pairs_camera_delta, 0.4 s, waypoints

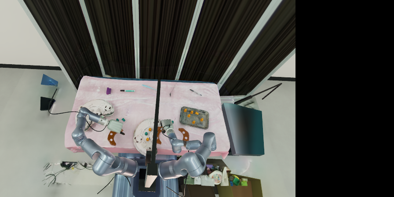R 119 247 1364, -47 51 72, -16 -85 50, 37, tips -21 92 122, -37 126 140, -40 79 98, -50 82 79, -68 78 74. L -236 257 1306, -3 51 86, 94 31 -16, 99, tips -8 63 138, 3 154 140, 15 78 86, 28 81 72, 46 79 68. Camera 1382, 3 -51 -86

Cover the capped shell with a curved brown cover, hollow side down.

R: position x=-60 y=-12 z=-1 rotation rx=+0.3 ry=-4.6 rz=-7.4 grip=-15 thumb thumb_x=+0 thumb_y=-1 thumb_z=+1 | L: position x=+0 y=-1 z=+0 rotation rx=-0.1 ry=-0.1 rz=+0.1 grip=+4 thumb thumb_x=+0 thumb_y=+2 thumb_z=-1 index index_x=+0 index_y=-1 index_z=+0 middle middle_x=+0 middle_y=+0 middle_z=+0 ring ring_x=+0 ring_y=+0 ring_z=+0
